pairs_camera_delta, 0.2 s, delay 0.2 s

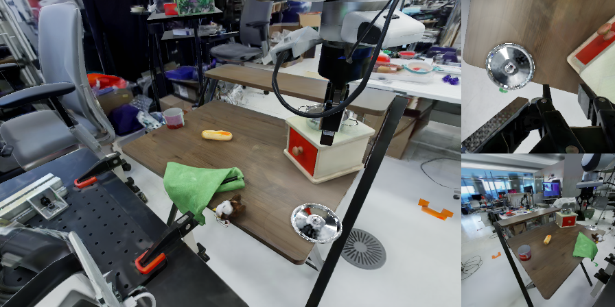R 186 -37 456, 4 82 58, 38 -55 74, 34. Camera 408, -6 -81 -59

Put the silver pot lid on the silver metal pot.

position x=-13 y=+56 z=-26 rotation rx=+0.4 ry=-0.3 rz=-1.5 grip=-1
